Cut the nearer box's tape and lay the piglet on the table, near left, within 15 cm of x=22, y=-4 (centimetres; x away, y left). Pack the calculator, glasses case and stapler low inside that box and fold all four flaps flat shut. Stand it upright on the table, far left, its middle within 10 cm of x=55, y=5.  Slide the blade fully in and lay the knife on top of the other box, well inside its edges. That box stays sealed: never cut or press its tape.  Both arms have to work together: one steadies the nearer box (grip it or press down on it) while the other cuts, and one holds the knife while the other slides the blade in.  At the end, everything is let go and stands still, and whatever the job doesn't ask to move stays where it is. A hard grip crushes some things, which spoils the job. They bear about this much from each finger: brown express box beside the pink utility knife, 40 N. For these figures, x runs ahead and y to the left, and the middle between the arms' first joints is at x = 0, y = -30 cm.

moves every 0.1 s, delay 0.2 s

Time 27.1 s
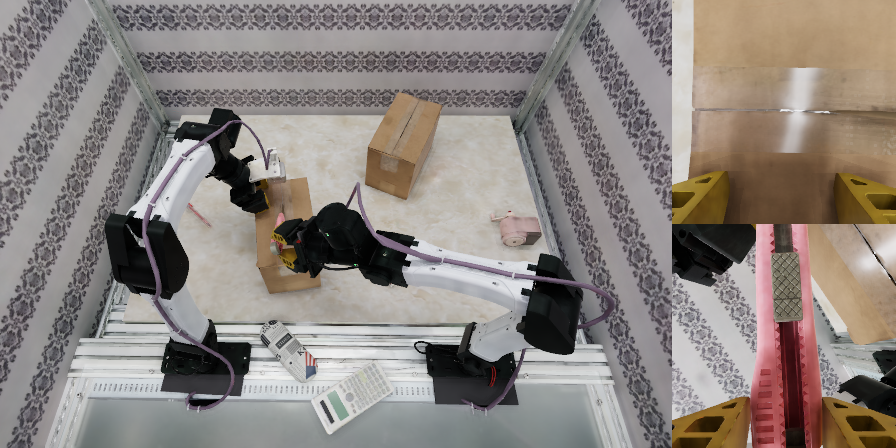C560 R469676339413543527524582448034 L457695380542590510519502402051

R510527502495501494490 L499513499497500502500
R510530501495501494490 L499513499497500502500
R510532501495501493490 L499513499497500502500
R509535501495501493490 L499513499497500502500
R509537501495501492490 L499513499497500502500
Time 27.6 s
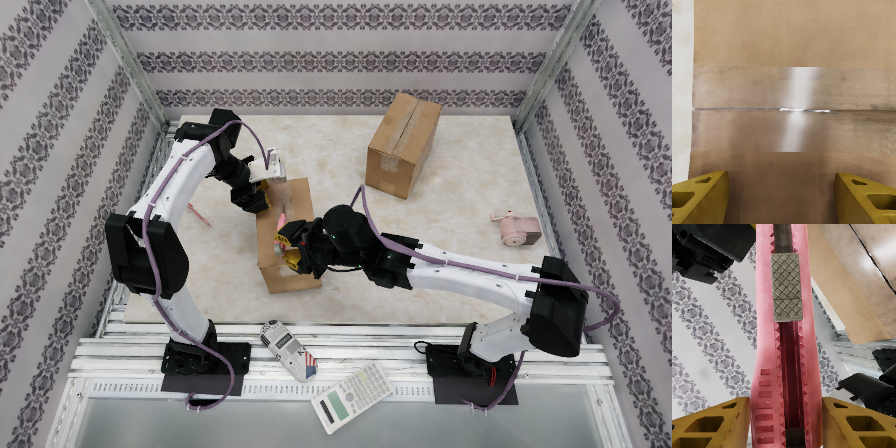C560 R470677339412540526523583449034 L458695380543590509519501402051

R509540501494501491490 L499513499497500502500
R509542501494501491490 L499513499497500502500
R500500500500500500490 L499513499497500502500
R500500500 L499513499497500502500
L499513499497500502500
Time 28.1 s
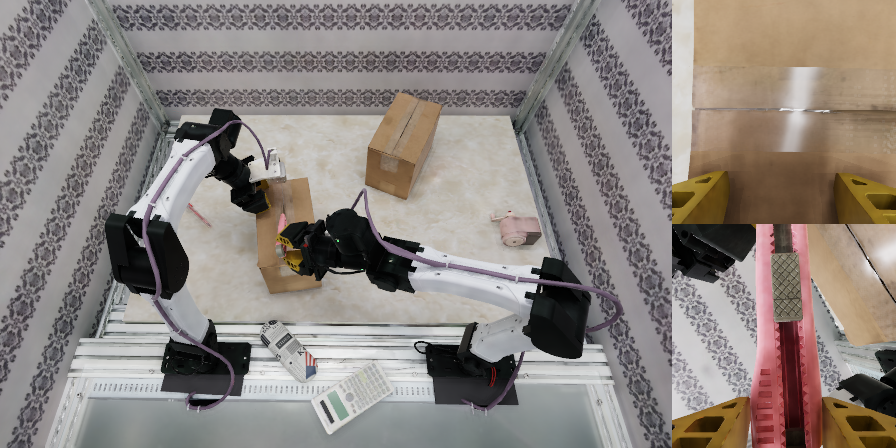C560 R471677339411537527521585451034 L458695380543590509519501402051

R501501502 L499513499497500502500
R500512503497502490490 L499513499497500502500
R499523504495504480490 L499513499497500502500
R495527505495505475490 L498513499497500502500
R492531506496506473490 L498513499497500503500
R494535504498505472490 L498513499497500503500
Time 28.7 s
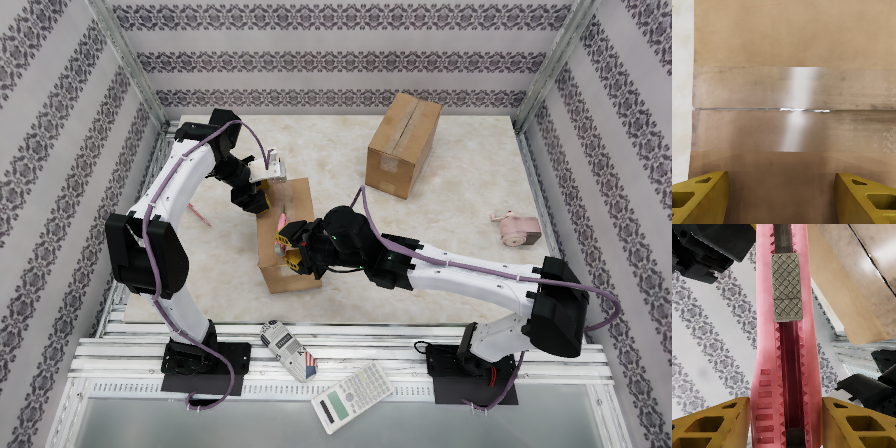C560 R470676339414543527525582449034 L458695380544590509518501402051

R496537503500503471490 L498513499497500503500
R498538501501502470490 L498513499497500503500
R500539500501501469490 L498513499497500503500
R501539499501501468490 L498513499497500503500
R502539499501501468490 L498513499497500503500
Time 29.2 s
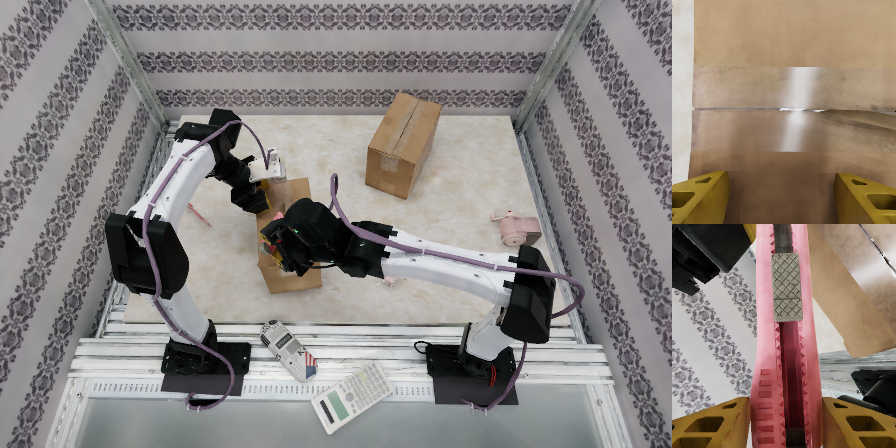C560 R464677340426560531541576449034 L458695380544590509518501402051

R499537498501500469490 L498513499497500503500
R497534498501500471490 L498513499497500503500
R499530498500499479490 L498513499497500503500
R501526497499499486490 L498513499497500503500
R507518497498498490490 L498513499497500503500
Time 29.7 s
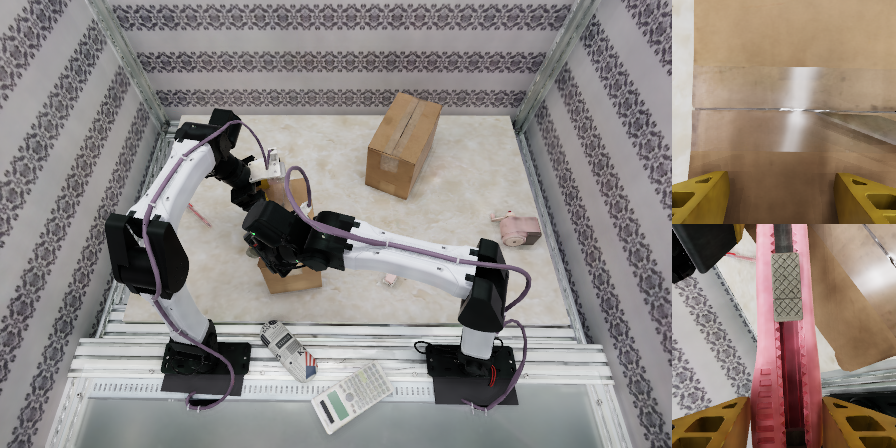C560 R458681339445576535559565452034 L458695380544590509518501402051

R509510498497499490490 L498513499497500503500
R511502498497499490490 L498513499497500503500
R513496499497499491490 L497513499497500503500
R514491500498499491490 L497513499497500503500
R513490500498500491490 L497513499497500503500
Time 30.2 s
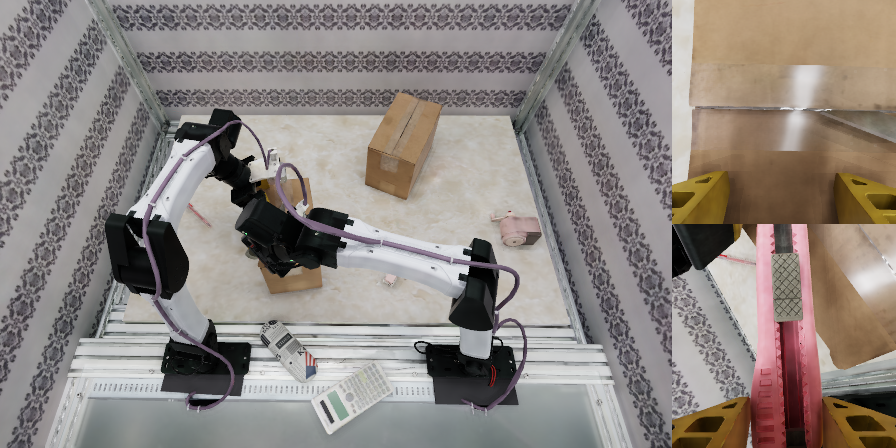C560 R460678338447578534562562452034 L458695380544589509518501402051

R512482501499496492490 L497513497497501503500
R509477502501493494490 L497513495497503503500
R526479505506480491490 L484491496505507502509
R543484507510468488490 L471469497513511501509
R562487509513459486490 L472449497526513502513
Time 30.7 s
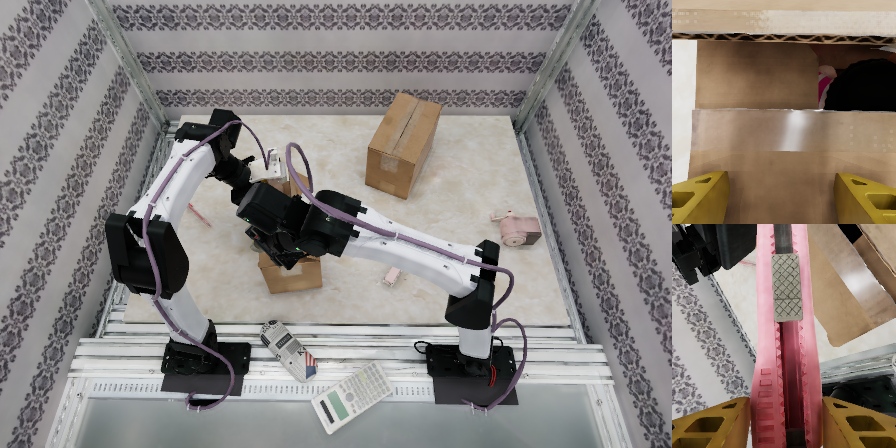C560 R465669338450580532566559454034 L458695380544589510517502401053

R574481507516453487490 L474430496538514503508
R568478507520448491490 L493419492547516502509
R557482508522445492490 L505424488550516503505
R542490512524443493490 L513436489548516503507
R532495514524443494490 L517442492547516503505
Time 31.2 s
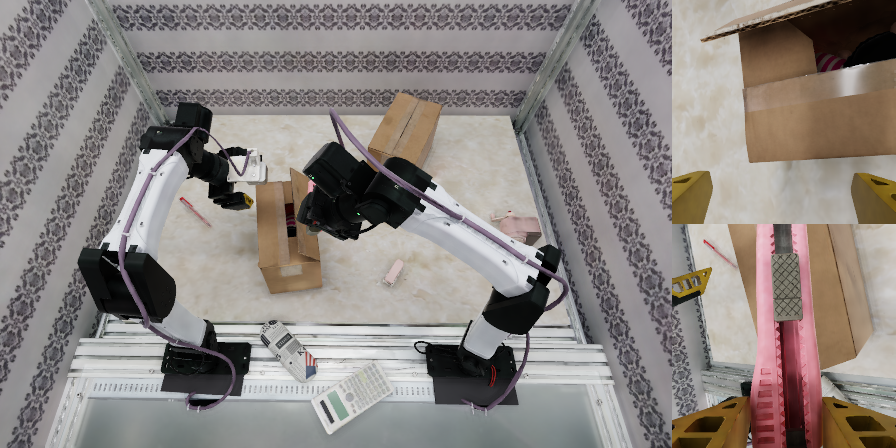C560 R491662345452583527586551495034 L451680378546583531501535406070

R525497515525443496490 L521441493549517503508
R522494515526443498490 L521437492551516503505
R518492514527443500490 L521434492552514502507
R516490514527443502490 L521431494552513502500
R512490515527443503490 L526435498549509501506
